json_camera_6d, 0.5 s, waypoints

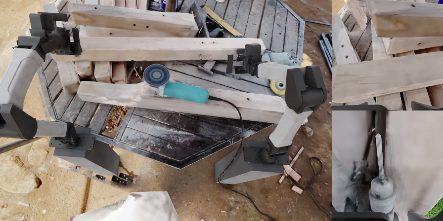R 451 -269 1050, 16 -41 90, -6 -91 -40, 69. L -402 -257 861, 3 -41 91, 100 7 0, 74. Camera 901, 1 -41 -91
{"right": {"position": [0.451, -0.269, 1.050], "rotation": [-0.986, -0.010, 0.166, -0.058, -0.914, -0.401], "gripper": 0.069}, "left": {"position": [-0.402, -0.257, 0.861], "rotation": [0.060, -0.911, -0.407, 0.998, 0.067, -0.004], "gripper": 0.074}}

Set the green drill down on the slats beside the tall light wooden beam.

{"right": {"position": [0.450, -0.257, 1.063], "rotation": [-0.985, -0.001, 0.174, -0.063, -0.932, -0.358], "gripper": 0.069}, "left": {"position": [-0.402, -0.256, 0.861], "rotation": [0.060, -0.912, -0.405, 0.998, 0.067, -0.004], "gripper": 0.074}}
